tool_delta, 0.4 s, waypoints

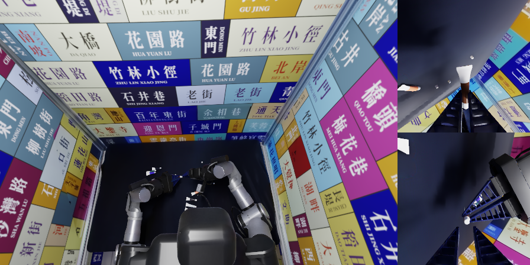R -96 1187 375, -76 65 0, -65 -76 -7, 22. L -137 1214 380, 61 58 54, -15 -58 80, 11. Camera 1314, -1 87 49, 100 1 0

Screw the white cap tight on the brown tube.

R505474457524495418501 L482484515515514498498
